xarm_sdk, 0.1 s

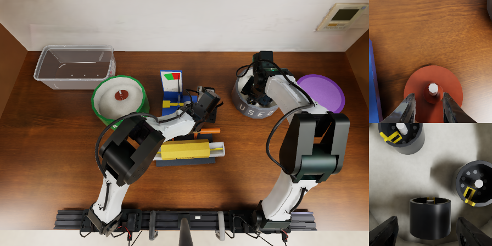R 460 -278 92, 33 -20 -92, -60 -80 -3, 54. L 424 -89 32, 57 -28 -77, -24 -96 17, 26. Camera 43 1 785, 39 1 -92, 1 -100 0
right.set_servo_cartesian([459.6, -278.2, 92.2, -177.9, -22.6, -37.6])
right.set_gripper_position(496)
left.set_servo_cartesian([424.0, -89.4, 32.4, 167.4, -37.6, -6.1])
left.set_gripper_position(239)

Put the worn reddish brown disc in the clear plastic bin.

right.set_servo_cartesian([460.8, -280.3, 75.5, -178.7, -20.7, -37.3])
right.set_gripper_position(509)
left.set_servo_cartesian([438.6, -96.7, 34.5, 165.6, -38.8, -4.5])
